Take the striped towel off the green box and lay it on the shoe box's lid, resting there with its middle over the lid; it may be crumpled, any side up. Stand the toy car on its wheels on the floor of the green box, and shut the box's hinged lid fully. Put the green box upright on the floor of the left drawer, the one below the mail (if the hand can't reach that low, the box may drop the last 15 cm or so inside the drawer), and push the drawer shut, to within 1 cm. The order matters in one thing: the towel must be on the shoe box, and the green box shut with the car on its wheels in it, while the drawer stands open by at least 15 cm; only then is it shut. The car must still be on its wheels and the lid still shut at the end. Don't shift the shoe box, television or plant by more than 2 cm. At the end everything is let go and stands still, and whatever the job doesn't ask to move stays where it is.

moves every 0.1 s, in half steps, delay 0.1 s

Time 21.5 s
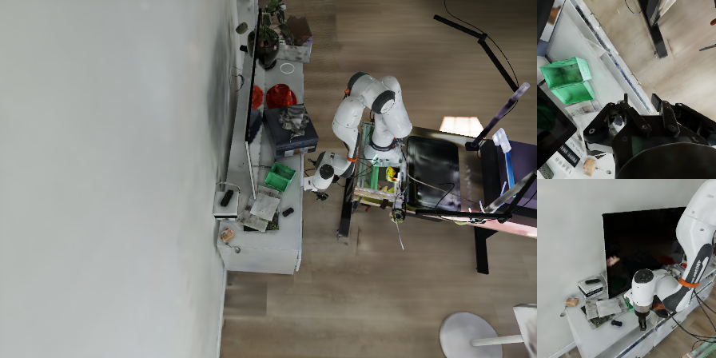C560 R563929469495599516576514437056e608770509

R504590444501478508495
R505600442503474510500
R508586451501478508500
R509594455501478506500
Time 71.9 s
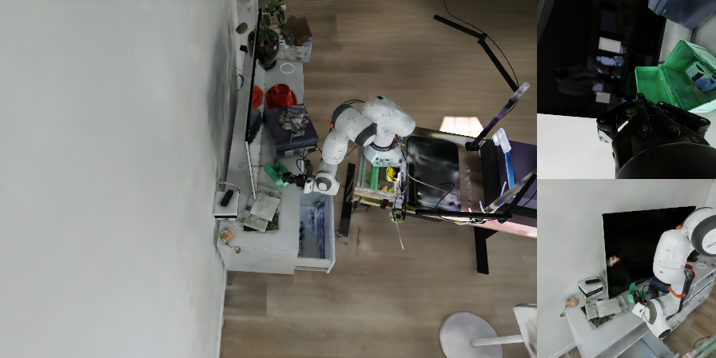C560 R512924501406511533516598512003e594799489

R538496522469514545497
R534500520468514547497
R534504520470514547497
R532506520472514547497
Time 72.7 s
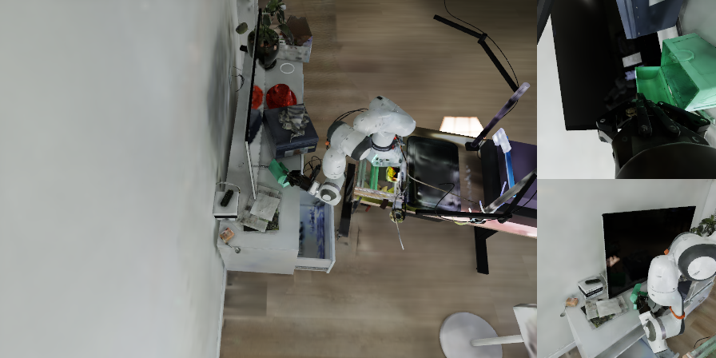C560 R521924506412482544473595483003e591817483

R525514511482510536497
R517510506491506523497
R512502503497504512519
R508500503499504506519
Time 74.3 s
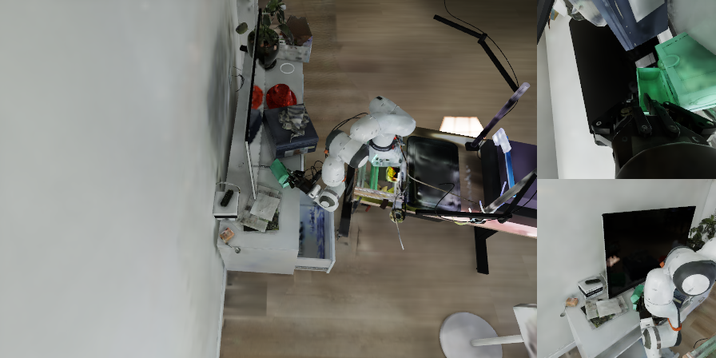C560 R526926509420469552451583474022e591829480

R557502492457522491500
R545482507451526488500
R532464522445526486500
R522454533443528485500
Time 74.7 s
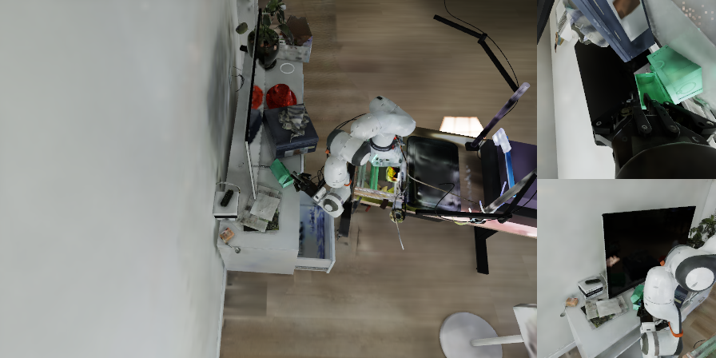C560 R534928506425478562449579466022e592826480

R518448536443526485500
R510450533443526485505
R507456529443524485505
R497460524443524487507
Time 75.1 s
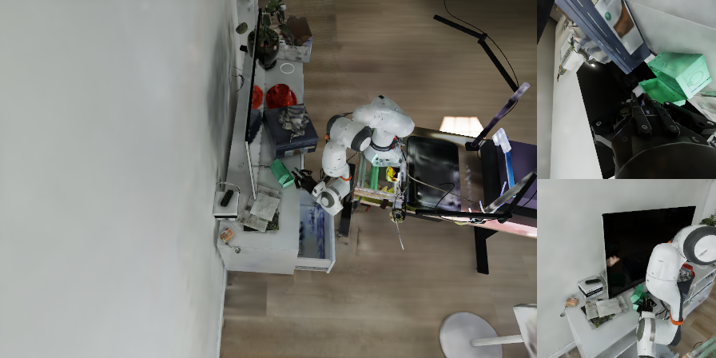C560 R536923510435501576446570453025e590808489

R490464521443524487500
R482466518445524488506
R478466518445522488500
R476468515447522488507
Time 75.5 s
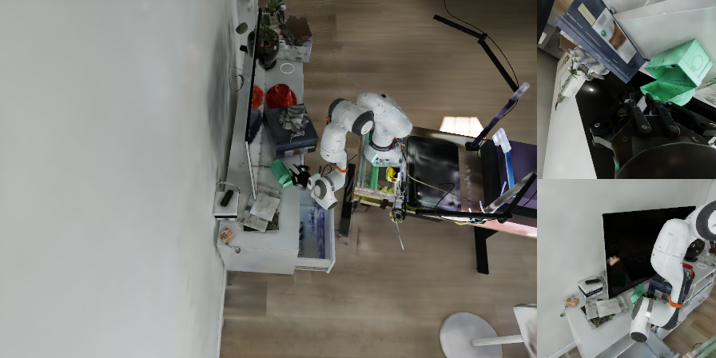C560 R534920512445521581442560445030e590795499

R476466513447520488500
R479470512449520486509
R479472508449518486506
R483476506449518486514
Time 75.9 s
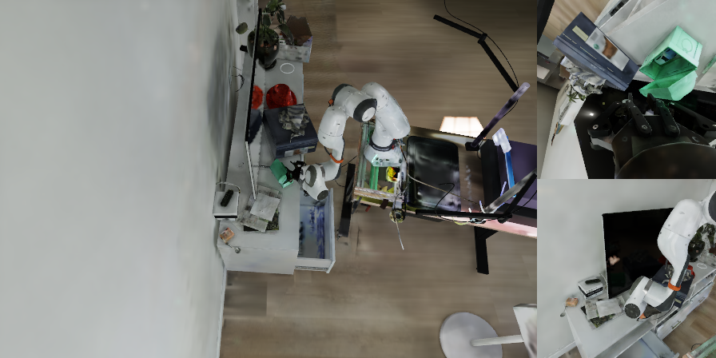C560 R529918514457544579435545439038e593784510

R485480504449518486509
R487484505449516488519
R488486503451516488511
R494486503465508490509
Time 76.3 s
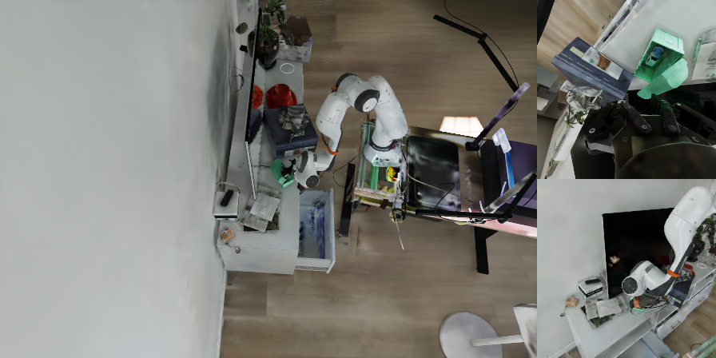C560 R526917515469565569428532438054e596778519

R496488502465508490512
R496492498461510489512
R494494495455514491523
R488492501451514490514
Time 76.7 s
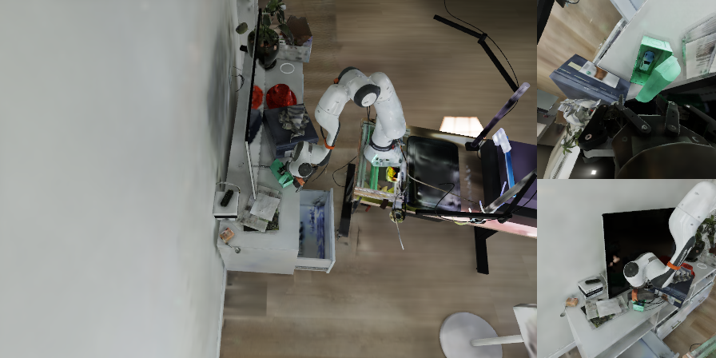C560 R524918515478578558423522440074e598775524

R490488503464508494513
R494484503478500496500
R500484498490494497500
R505484491494492497500
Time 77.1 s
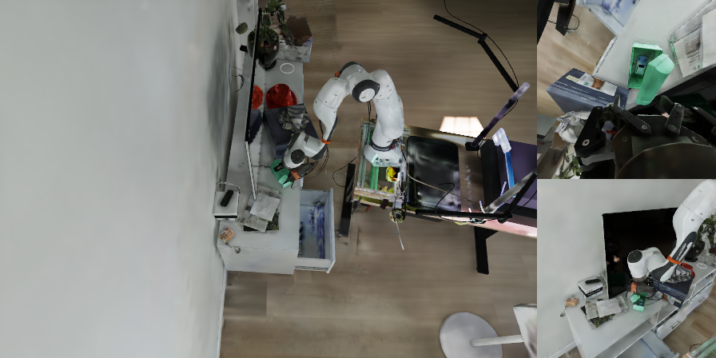C560 R522919516485589544418514445088e598774530

R505484493496490500500
R504484496496490500500
R504484502498492500500
R503486506
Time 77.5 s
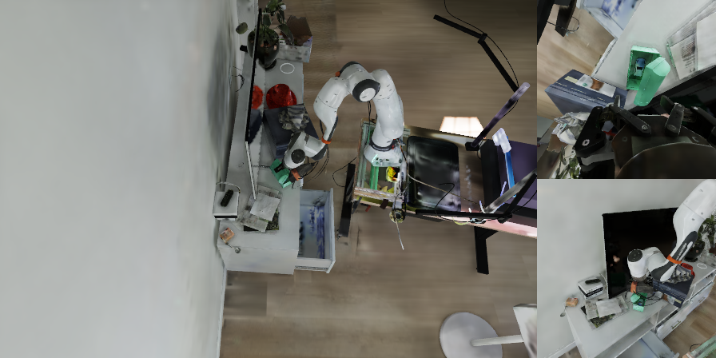C560 R522918514485590542419513443088e599773531

R503490506
R502496502
hold
R498504498
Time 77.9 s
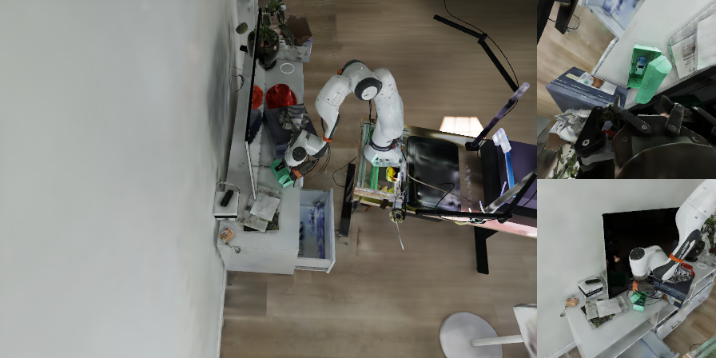C560 R523916515484590541420513441088e601772531

R498504498
R496504498
R496504498
R496504498
R496504498
R496504498
R496504498
R496514502485506494500
R493524505471510491500
R493534511457514485500
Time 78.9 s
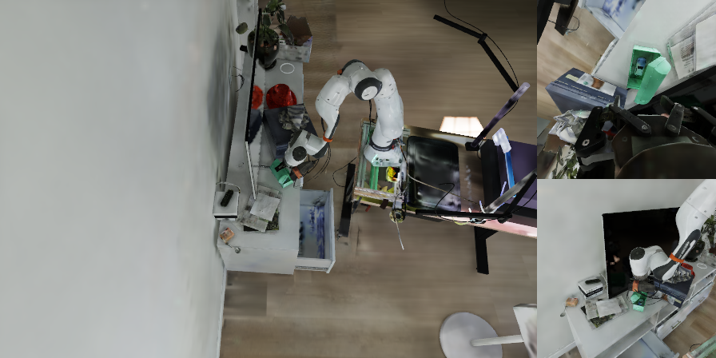C560 R523917514485591539419512442088e600772532

R490538517449516484500
R490542515447516484500
R493542509446516484500
R505544509455512485500
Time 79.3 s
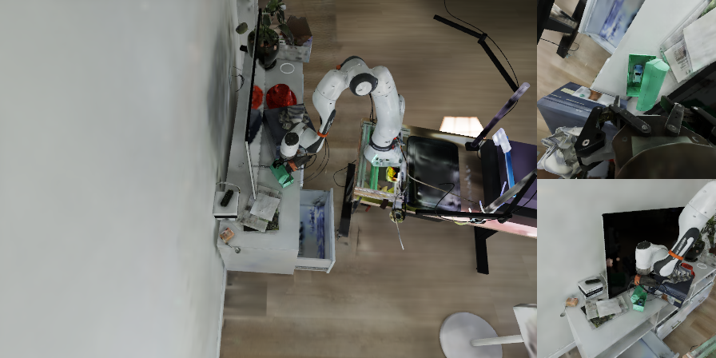C560 R522921517494598518415504447088e599774541

R515546510465510488500
R527540511479506494500
R539534511486504496500
R547530511492502497500
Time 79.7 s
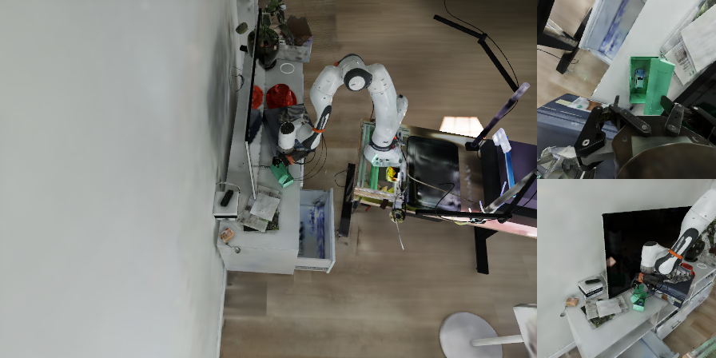C560 R523927521499600503413501450088e597778550

R554530516
R552536522
R549540526
R534530522
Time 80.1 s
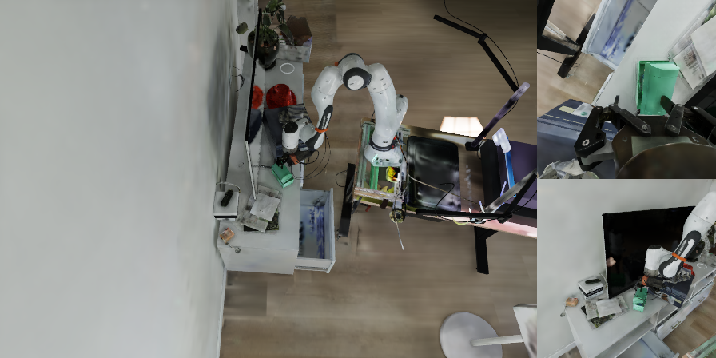C560 R530932522500600499413500451088e597778552

R521520512
R489502493
R466490480
R451484474
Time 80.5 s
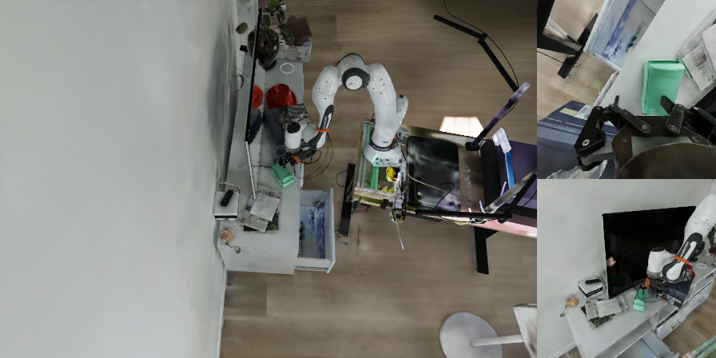C560 R532934524500600499413500451088e597779552

R458488479
R464492482
R472498485503502494500
R474498485503502494500
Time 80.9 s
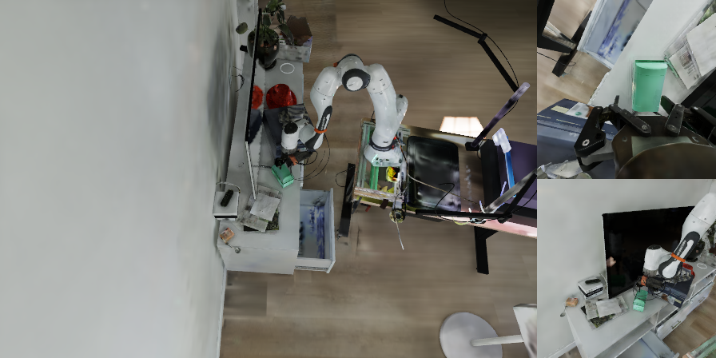C560 R526931520498600499413498450088e596779551

R476500485503502494500
R479500488501502494500
R481500488501502494500
R483500490501502494500
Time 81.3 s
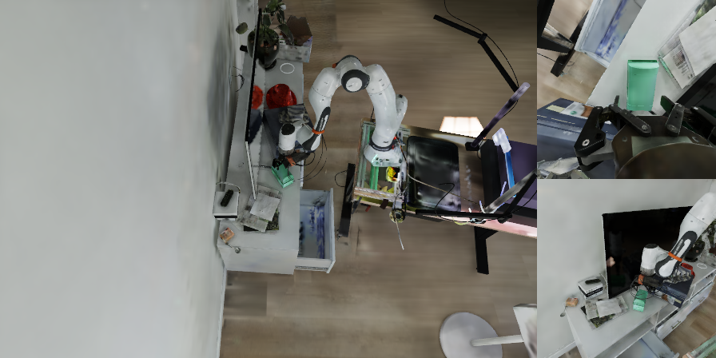C560 R522930518498600499413498450088e595780550

R483500490503502494500
R487502492503500494500
R491502493501500494500
R496504496501502494500
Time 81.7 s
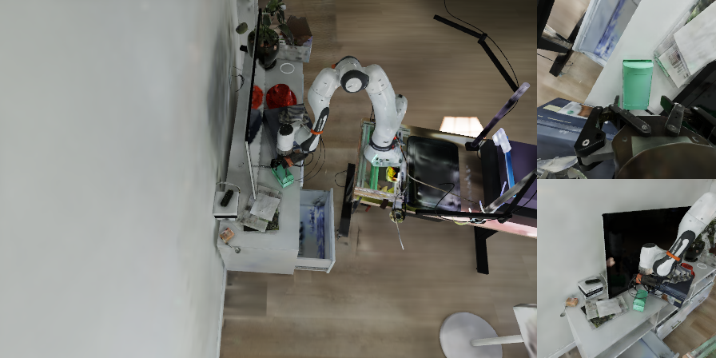C560 R520929517497600499413497450088e594781550

R500504500501502494500
R502506500501502492500
R502504500503500492500
hold
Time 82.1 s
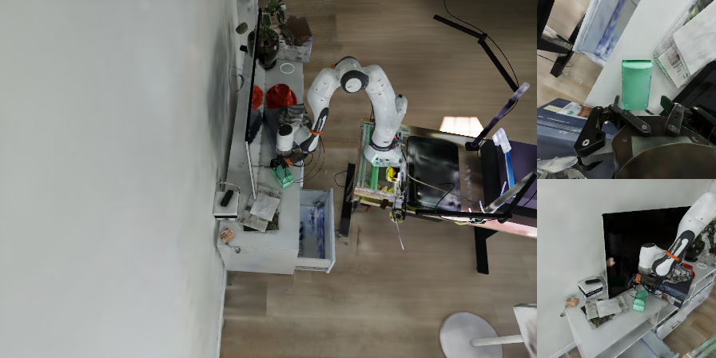C560 R520930517499600499413498451088e594781550

hold
hold
hold
hold
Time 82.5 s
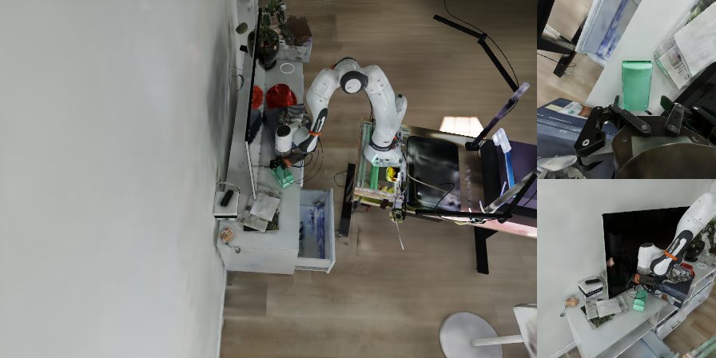C560 R520930516501600500413501451088e593782549

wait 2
R507522493
R512544483
R512562483
R504570486
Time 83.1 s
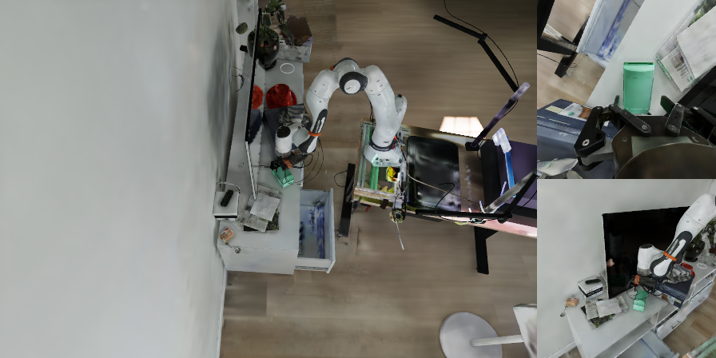C560 R521933515502600500413502450088e592783549

R495566493499502506500
R488546499499502508500
R486538500499504508500
R486530500499504508500
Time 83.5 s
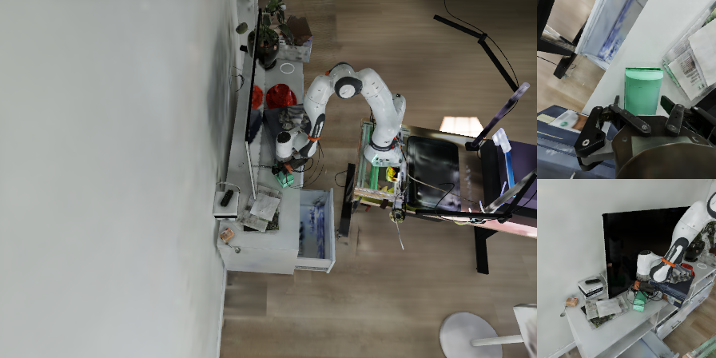C560 R523941514504600500414503449088e588788548

R488528499501504508500
R490526497501504506500
R490524497501504506500
R490524497501502506500
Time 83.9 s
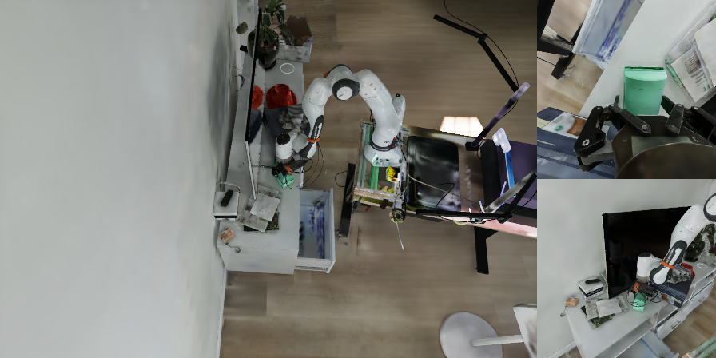C560 R523945514503600500414503449088e586791547

R490524499501502508500
R490520499499504508500
R490516499499504508500
R490510499499504506500
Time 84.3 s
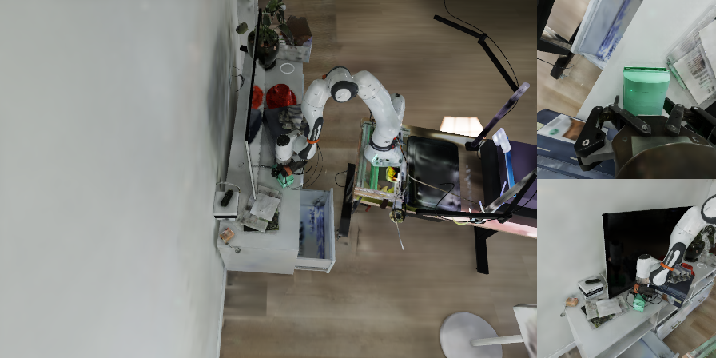C560 R522947514503600500414503449088e585793547

R492504499501504506500
R492502499501504506500
R494502497501502506500
R494502499501502506500
